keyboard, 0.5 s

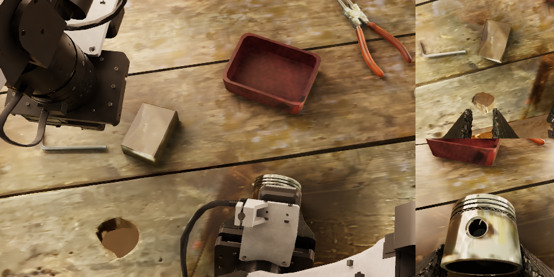R 16 734 254, 17 47 87, 98 -2 -18, 54. L -162 579 318, 4 98 22, 99 0 -16, 19. Camera 761, -7 90 44, 100 8 0

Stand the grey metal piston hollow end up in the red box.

R> r66 w27 k13 e7 j10 x40
